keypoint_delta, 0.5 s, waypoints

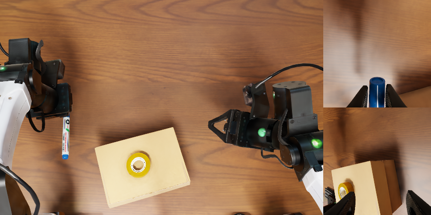R 148 722 209, -62 72 31, 77 64 6, 47. L -212 797 275, 20 97 14, 97 -21 7, 16. Camera 908, 3 94 33, 100 -3 0

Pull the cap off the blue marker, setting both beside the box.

R425479512498499504505505499 L623460525562462516598469519
